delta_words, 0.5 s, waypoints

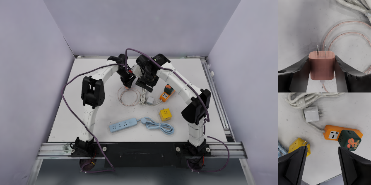R 75 662 444, -10 96 26, 45 -19 87, 55. L -70 805 554, 51 86 1, 34 -19 -92, 43. Camera 853, 0 86 52, 100 0 0

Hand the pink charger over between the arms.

R left 61 up 18 near 46 tipaway 15 ccw 43 tipright 7 close 1 L left 6 up 52 near 58 tipnear 21 ccw 34 close 43
